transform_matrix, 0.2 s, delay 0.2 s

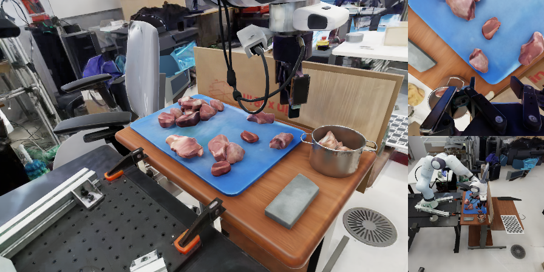R 625 -91 94, 2 -1 -100, 67 74 0, 66. Camera 169 -349 358, 52 66 -54, 73 -67 -11
matrix: -0.738 0.674 0.018 0.625 0.674 0.738 -0.012 -0.091 -0.021 0.004 -1.000 0.094; gripper: 0.066

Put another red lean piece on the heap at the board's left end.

matrix: -0.711 0.703 -0.007 0.608 0.703 0.711 0.005 -0.105 0.009 -0.001 -1.000 0.104
